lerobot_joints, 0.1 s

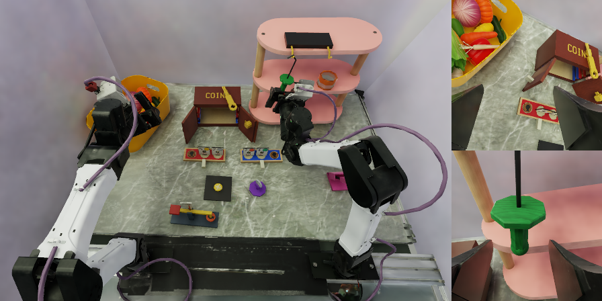R joints 25 109 56 65 25 2, 509 -138 233, 98 0 20, 3 -99 -13, 68. L joints -1 59 52 -12 -4 -24, 356 299 264, 94 5 -33, 18 -91 37, 85. Camera -144 44 846, 55 1 -83, 2 -100 1
{"right_j1.pos": 24.9, "right_j2.pos": 108.5, "right_j3.pos": 56.3, "right_j4.pos": 65.0, "right_j5.pos": 25.1, "right_j6.pos": 2.0, "right_grip.pos": 80, "left_j1.pos": -1.4, "left_j2.pos": 59.5, "left_j3.pos": 52.1, "left_j4.pos": -12.5, "left_j5.pos": -3.6, "left_j6.pos": -23.8, "left_grip.pos": 100}

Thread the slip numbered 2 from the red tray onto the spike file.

{"right_j1.pos": 25.0, "right_j2.pos": 108.8, "right_j3.pos": 58.4, "right_j4.pos": 65.5, "right_j5.pos": 26.3, "right_j6.pos": 2.2, "right_grip.pos": 80, "left_j1.pos": -1.4, "left_j2.pos": 59.5, "left_j3.pos": 52.1, "left_j4.pos": -12.5, "left_j5.pos": -3.6, "left_j6.pos": -23.8, "left_grip.pos": 100}
